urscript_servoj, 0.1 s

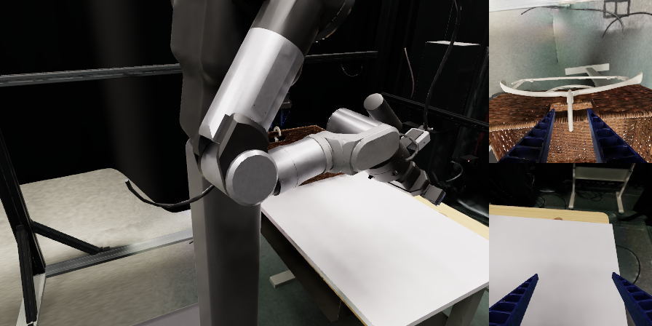R joints 24 -12 6 -134 -12 49 -94, 338 -230 201, 79 10 -60, 14 -99 2, 103. L joints -27 43 8 -67 35 92 16, 368 483 142, 2 11 -99, 100 -8 2, 46. Camera -300 -676 594, 37 82 -43, 91 -41 0
servoj([0.4244, -0.2093, 0.1051, -2.3444, -0.2085, 0.8578, -1.6409]) # right
rq_move(0) # right
servoj([-0.4754, 0.7489, 0.1420, -1.1641, 0.6039, 1.6039, 0.2827]) # left
rq_move(141) # left

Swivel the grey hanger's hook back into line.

servoj([-0.4806, 0.7418, 0.1339, -1.1385, 0.5977, 1.5825, 0.2913]) # left
rq_move(143) # left
